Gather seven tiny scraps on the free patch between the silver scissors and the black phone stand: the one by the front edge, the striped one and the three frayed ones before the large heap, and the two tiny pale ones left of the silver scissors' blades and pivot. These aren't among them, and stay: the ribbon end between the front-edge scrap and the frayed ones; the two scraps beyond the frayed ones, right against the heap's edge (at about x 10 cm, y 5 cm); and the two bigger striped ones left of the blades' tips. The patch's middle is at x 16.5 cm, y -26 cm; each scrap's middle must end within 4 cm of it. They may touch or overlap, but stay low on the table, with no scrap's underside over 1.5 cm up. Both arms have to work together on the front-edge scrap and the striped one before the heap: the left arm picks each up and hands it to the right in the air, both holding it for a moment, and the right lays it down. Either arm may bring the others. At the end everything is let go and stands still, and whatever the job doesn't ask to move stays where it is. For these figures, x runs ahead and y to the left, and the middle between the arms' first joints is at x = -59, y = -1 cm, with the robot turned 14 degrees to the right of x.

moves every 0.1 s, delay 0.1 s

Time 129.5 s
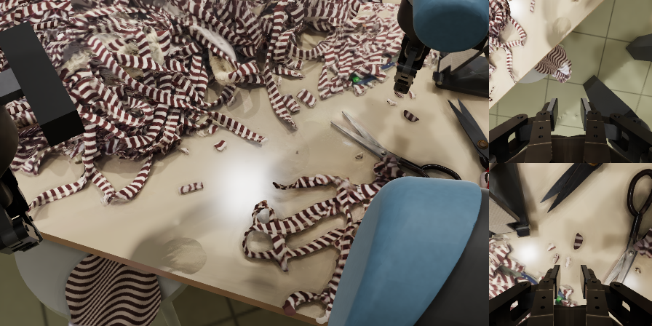C558 R558675396500600500459500409024 L450620309501600501551500414028

R500497501
hold
hold
R500502500
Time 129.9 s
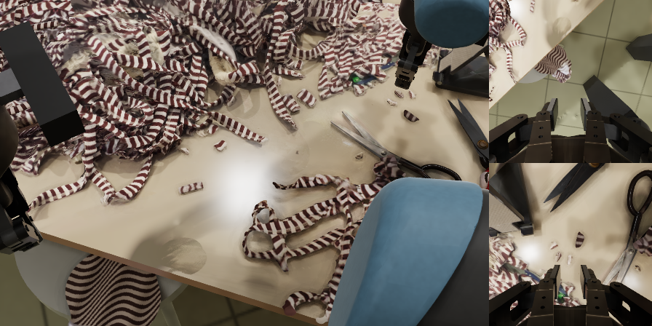C558 R558674396500600500459500409024 L450620309501600501551500414028

R500502500
R500502500
R500502500
R500502500
R500502500
R500502499
R500502499
R500502499
R500502499
R500502499
R500502499
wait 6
L502500504499499501500
L510503513
L521508528500497501500
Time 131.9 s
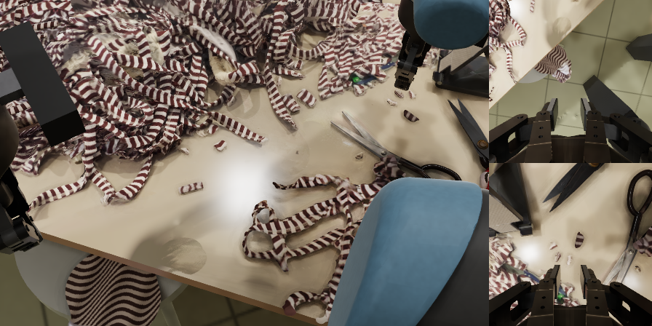C558 R558674396500600500459500409024 L450620309501600500551500414028

L534515546500495500500
L547525564500492500500
L557537580500491500500
L564551593500489500500
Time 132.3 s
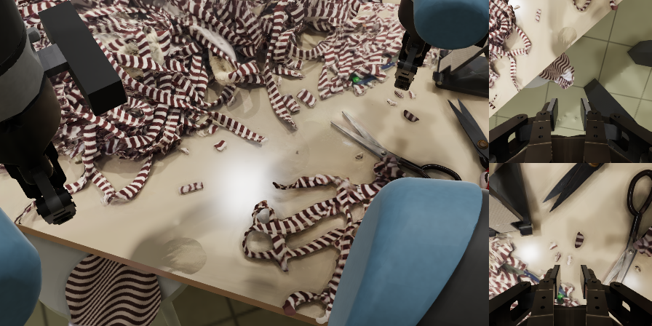C558 R558674396500600500459500409024 L457623319500600500554500416028

L551544575500491500500
L552556579500491500500
L551568582500490500500
L552583588500489500500
